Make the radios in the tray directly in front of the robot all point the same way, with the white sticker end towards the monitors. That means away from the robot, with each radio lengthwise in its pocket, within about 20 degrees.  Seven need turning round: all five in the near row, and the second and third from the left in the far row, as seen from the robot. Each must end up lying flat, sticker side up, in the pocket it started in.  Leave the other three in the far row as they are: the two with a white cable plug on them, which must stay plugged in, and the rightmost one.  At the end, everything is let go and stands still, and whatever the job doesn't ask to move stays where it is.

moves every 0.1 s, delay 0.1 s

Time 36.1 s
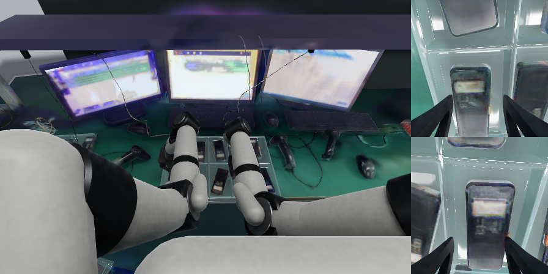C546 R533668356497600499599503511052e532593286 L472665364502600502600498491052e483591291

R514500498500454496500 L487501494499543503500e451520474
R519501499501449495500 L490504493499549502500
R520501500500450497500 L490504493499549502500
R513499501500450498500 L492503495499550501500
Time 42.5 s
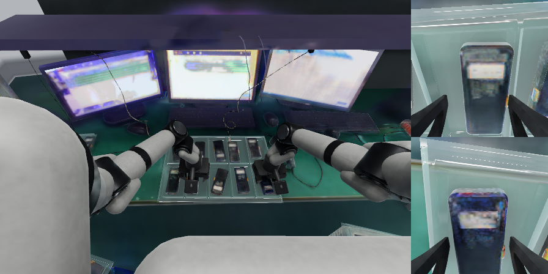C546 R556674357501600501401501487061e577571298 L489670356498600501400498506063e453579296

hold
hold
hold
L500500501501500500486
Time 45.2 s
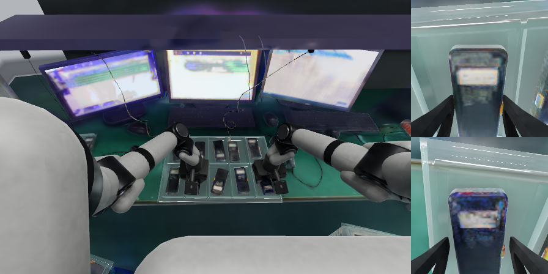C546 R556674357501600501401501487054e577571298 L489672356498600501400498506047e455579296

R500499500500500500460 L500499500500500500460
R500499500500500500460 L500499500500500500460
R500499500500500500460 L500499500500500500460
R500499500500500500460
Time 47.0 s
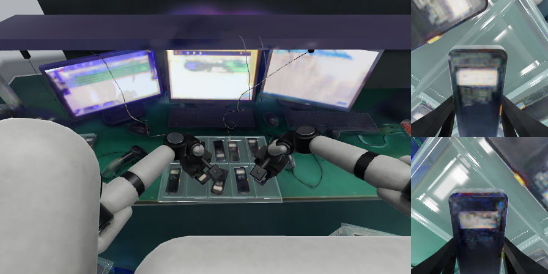C546 R558666361502600502434500575045e592573287 L490665359498600502438500422046e447590282

R499501495499548500490e498510492 L505499496499454499490
R498500496499548501490e492512497 L506498498500453499490
R497499499500548501490 L506498498500453499490e527507502
R492498500500548502490 L507498498500454498490e528501509
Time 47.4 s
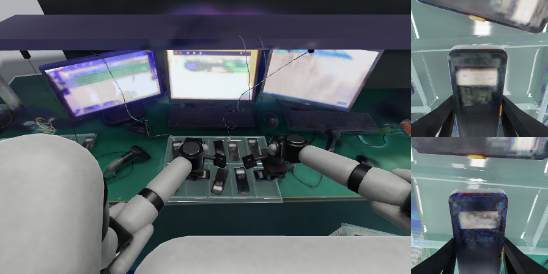C546 R560666359504600500500500600045e591579284 L490665358498600500504500400046e456598277

R491500498500547502490 L506498500500455499490
R491500499501548502490 L507495503501454499490
R492500501501548501490 L508495503501454499490
R494502499500548501490 L507496502501454500490
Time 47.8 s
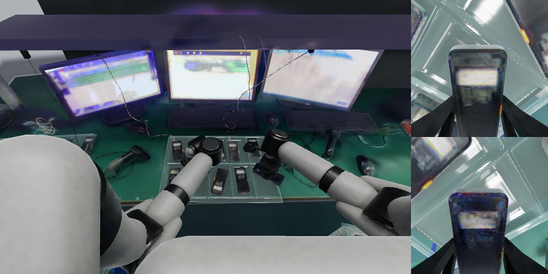C546 R560665359502600499566499575045e579587285 L490666357499600499568500426046e470599281

R493502499500548501490 L508496502500454499490
R493502499500548500490 L509497502500454498490
R489503496499527501490 L511497501500474498490
R481504492498511503490e458504499 L517497500501493497490
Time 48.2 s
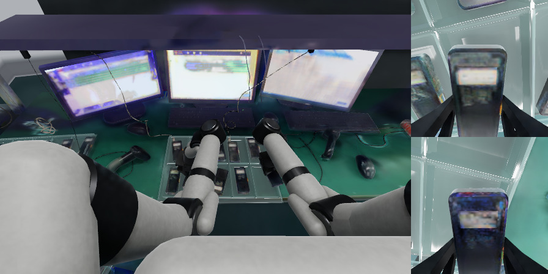C546 R562665359503600500598497520045e558595286 L488665358498600499598502482046e489595286

R485503495498501503490 L511498501
R497501499 L501498503
R502499501 L502498503
R501499501 L502498503
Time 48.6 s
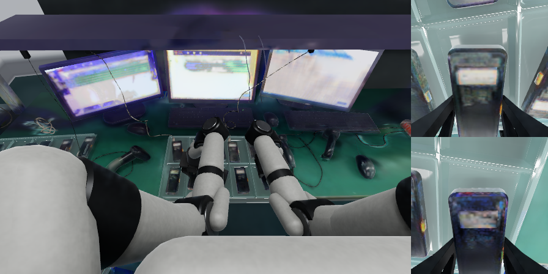C546 R557666357500600498599501514045e550596286 L491665357500600499599500486046e494593286

R501499501 L501498503
R501499501 L501498502
L502498502
L502498501
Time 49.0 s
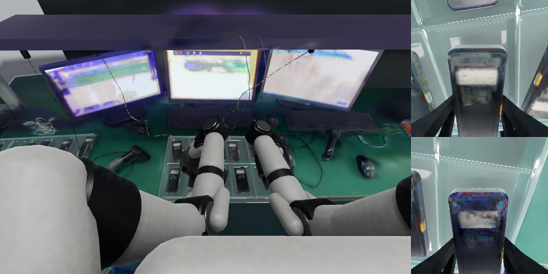C546 R558666357500600498599501515045e550596286 L491665358500600500599500485046e494594286

hold
hold
hold
hold
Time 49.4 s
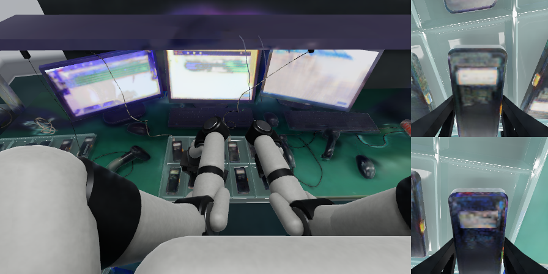C546 R558666357500600498599501515045e548596286 L491665358500600500599500485046e495593286

R500503499501509499490 L500504500499492500490
R500508498501517499490 L501509500499484500490
R492511497500511501490 L507510499500489499490
R485510498499502503490 L514506502501498497490
R493508500 L507506502
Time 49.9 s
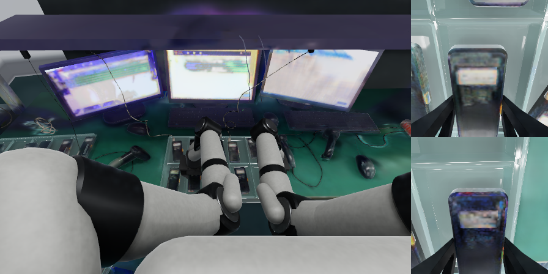C546 R559670357500600499600500499045e540594288 L491668358500600500600500499046e502588288

R500506499e487494502 L500507498
R500503501e488494502 L499504500
R495502501 L499502503e492500503
R496503501 L500502503e491501503
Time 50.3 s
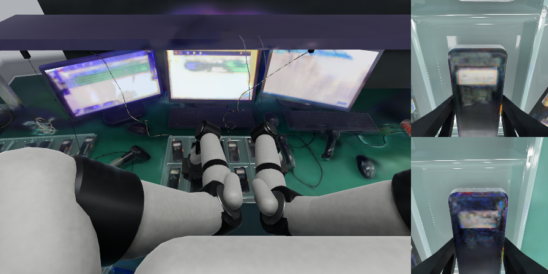C546 R558673356500600498600500499045e537592289 L492672357502600500600498499046e502588289

R500503501 L496503500
R500503500 L496504499
L496503500
L496502500
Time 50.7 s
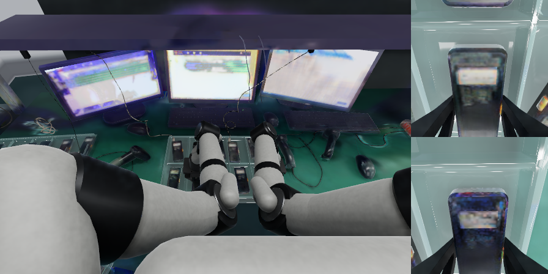C546 R558674357500600498600500499045e536591290 L493672358502600500600498499046e501588289

L497502499
L497502499
L496501500
L497501500
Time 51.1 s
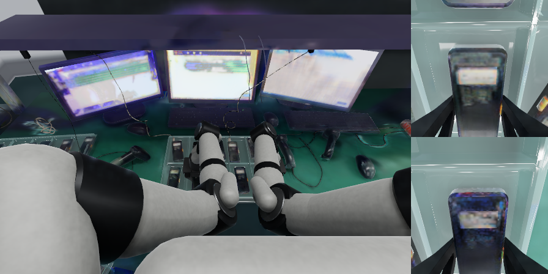C546 R558674357500600498600500500045e536591290 L493672358502600500600498499046e501588290

L497502499
L497502499
L497502499
L497501499
L497501499
L497501499
L497501500
L498500500
L498501499
L498500500
L498500500
L498500499
L498500500
hold
L498500500
R501500500500500500514 L498500499500500501514
R501500500500500500508 L498500499500500501507
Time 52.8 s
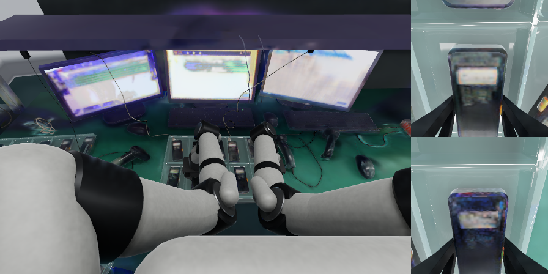C546 R557674357500600498600500500045e536591290 L492672359501600500600499499046e501587290

R500499500500500500506 L498499500500500501506
R500498501 L502499497
L502499498
L503499499
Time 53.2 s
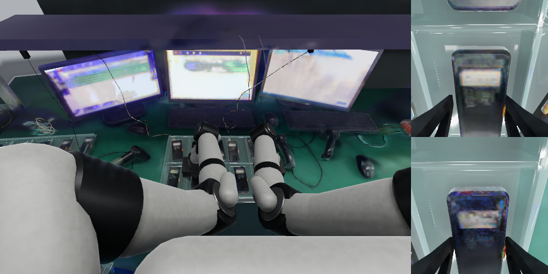C546 R557674357500600498600500500052e536591290 L491673359500600501600500498052e500588290

R500490500 L501490500
R500482501 L500482500
R502481502501492499500 L502480502500508499500
R504484501501484499500 L500485500500516500500
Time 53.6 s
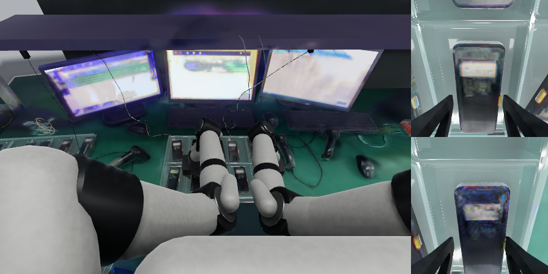C546 R556670357499600498600501503052e538593288 L492668359501600501600499496052e498590288

R506494496499470499500 L494494497499532501500
R510501493499459498500e532525469 L489500497500543502500
R512504493499455498500e533522466 L483500499500547504500
R505503494499455499500 L484500501500547503500
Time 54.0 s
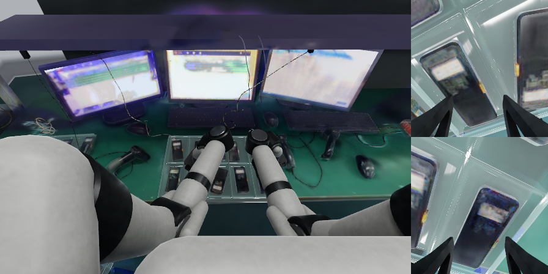C546 R558667358501600499583500556052e552602278 L494667357501600499581499442052e476596285

R502501496499454499500 L491498502500548501500
R505499497499454499500 L495497501500548500500
R504500497499454499500e554490492 L497498499500548501500
R504499497500455499500e556482499 L496499499500548501500
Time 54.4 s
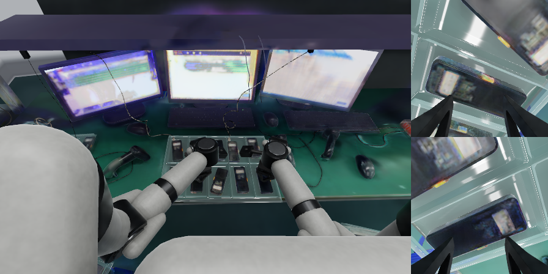C546 R556669358499600498529502596052e568603271 L492667358500600500524500403052e456593283

R509496502501454498500 L497499498499548501500
R510493506502454498500 L497497500500548501500
R506494505502454499500 L498497501500548501500
R504498501501454499500e529463524 L497497501500548501500
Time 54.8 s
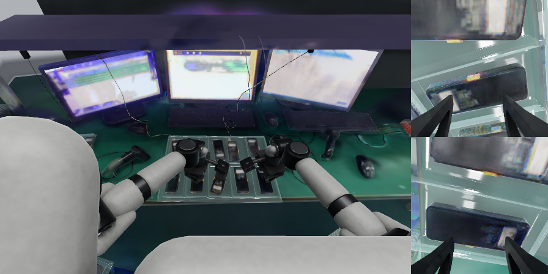C546 R557667359501600500469500595052e583596272 L493667357499600499462499408052e447588284

R505499501500455499500e520461530 L497498501500547500500
R508494505501455499500 L498497502500547500500
R513478507502466499500 L498497503501548501500
R516467502502477499500 L503495503501549500500
